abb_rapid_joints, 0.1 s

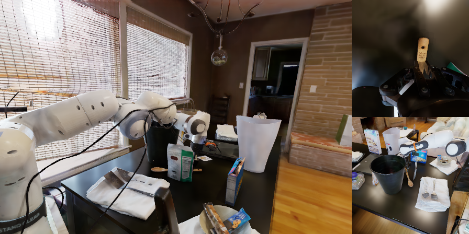R joints -10 69 15 -48 -11 106 -138, 748 -17 29, -15 8 -99, -65 -76 3, 21. Camera 6 -610 534, 69 69 -20, 71 -70 3
MoveAbsJ [-9.9,68.9,15.3,-47.7,-11.1,106.1,-138.0], vmax, fine, tool0;
g_MoveTo 21.2;

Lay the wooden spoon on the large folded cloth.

MoveAbsJ [-10.2,63.3,15.8,-52.0,-10.5,103.6,-136.6], vmax, fine, tool0;
g_MoveTo 0.0;
